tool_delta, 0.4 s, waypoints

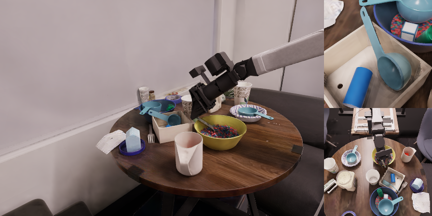R 103 310 658, -72 60 34, 47 7 88, 32. Camera 391, -3 38 93, 100 8 0

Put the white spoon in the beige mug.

R496500503499500501502
